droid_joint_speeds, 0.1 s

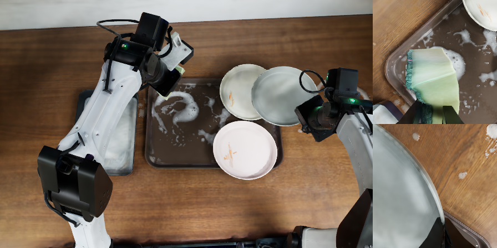R joints -12 88 61 -45 -5 52, 330 -304 106, 32 2 -95, -83 -47 -29, 3. L joints -21 114 108 -62 10 23, 428 57 184, 28 -28 -92, -70 -72 1, 17. Camera 31 25 892, 36 -1 -93, -4 -100 -1

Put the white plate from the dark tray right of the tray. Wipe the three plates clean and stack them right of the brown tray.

[-0.78, 0.50, 0.53, -0.22, -0.24, -0.39, 1.00, 0.00, 0.00, 0.00, 0.00, 0.00, 0.00, 1.00]
